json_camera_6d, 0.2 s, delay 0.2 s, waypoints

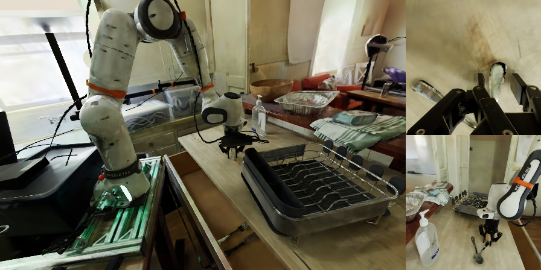R 158 111 896, 11 81 58, -99 8 8, 38. Camera 514, -11 -90 -43
{"arm": {"position": [0.158, 0.111, 0.896], "rotation": [-0.019, 0.585, -0.811, -0.993, 0.081, 0.082], "gripper": 0.038}}

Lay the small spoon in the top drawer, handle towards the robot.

{"arm": {"position": [0.157, 0.111, 0.896], "rotation": [-0.034, 0.590, -0.807, -0.993, 0.074, 0.096], "gripper": 0.000}}
